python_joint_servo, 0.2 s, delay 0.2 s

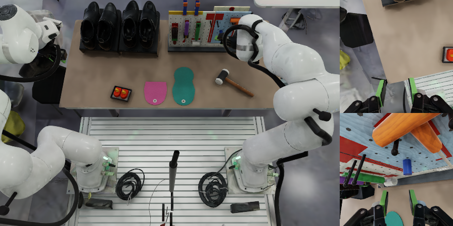R joints 18 -7 -4 -139 96 159 -54, 569 -249 163, 60 53 -60, -1 -75 -66, 36. L joints -17 -44 27 -141 17 111 11, 382 506 261, 18 -3 -98, -18 -98 0, 40. Camera -262 12 1175, 39 0 -92, 0 -100 0
right.servo_j([0.309, -0.129, -0.064, -2.432, 1.682, 2.773, -0.944])
right.gripper.move(0.036)
left.servo_j([-0.298, -0.773, 0.464, -2.468, 0.301, 1.937, 0.196])
left.gripper.move(0.040)

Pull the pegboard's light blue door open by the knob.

right.servo_j([0.303, -0.143, -0.082, -2.448, 1.943, 2.773, -1.178])
